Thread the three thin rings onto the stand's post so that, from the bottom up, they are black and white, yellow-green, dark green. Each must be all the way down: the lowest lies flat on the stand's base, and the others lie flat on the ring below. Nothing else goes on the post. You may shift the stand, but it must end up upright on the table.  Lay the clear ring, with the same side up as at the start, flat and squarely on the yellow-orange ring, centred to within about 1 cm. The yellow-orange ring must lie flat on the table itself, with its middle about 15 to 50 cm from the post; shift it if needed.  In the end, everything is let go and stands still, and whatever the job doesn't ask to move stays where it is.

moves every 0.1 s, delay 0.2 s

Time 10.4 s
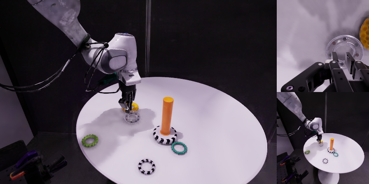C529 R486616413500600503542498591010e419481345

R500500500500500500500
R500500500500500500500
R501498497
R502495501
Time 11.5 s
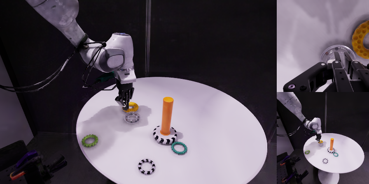C529 R484618416500600503547498588009e418482347

R501498501
R501498502
R501498502
R501498502
R501498501
R501498501
R501498501
R501498501
R501498501
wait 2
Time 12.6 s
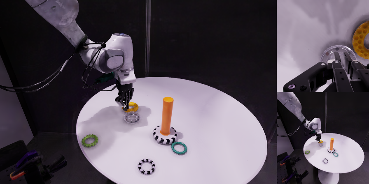C529 R484618416500600503547497588009e418482347

hold
hold
hold
R502495492499502501539
R505490486498505500539
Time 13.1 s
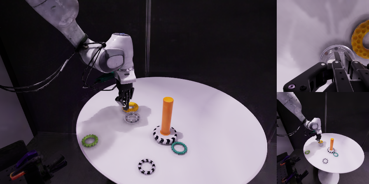C529 R485618416500600503547497588009e418482347

R510483476498509501538
R513478468497511500526
R510479469497510500515
R506483472498508500500
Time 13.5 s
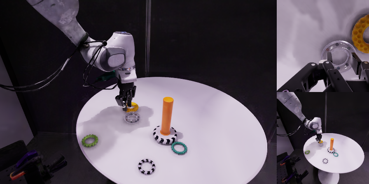C529 R488615413500600502553498585045e418480345

R499490480498504500500
R496496486
R495500490
R496501491
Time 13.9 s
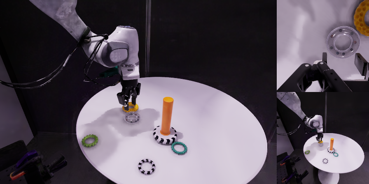C529 R490610408500600502558499581048e417478342

R496501492
R497500493
R499499495
R499498497
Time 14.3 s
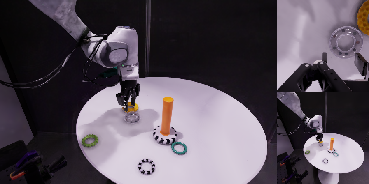C529 R489611407499600501559500581048e417477342

hold
hold
hold
hold
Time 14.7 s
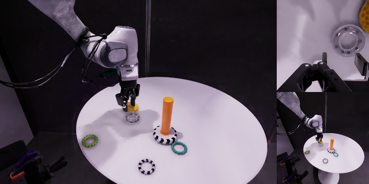C529 R489610406500600500559500581048e416477341

hold
hold
hold
hold
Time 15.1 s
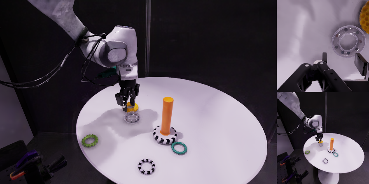C529 R489610406500600500558500581048e416477342

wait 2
R499511504
R498521508
R498536509
R499548510
R502542510
R503540509
R504536510
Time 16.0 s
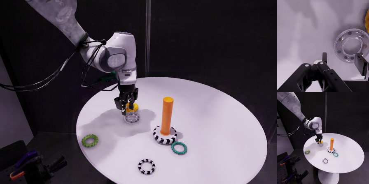C529 R487617406500600499558501581048e418480344

R505528511
R505523512503501500500
R505517511503501500500
R503513510503502501500
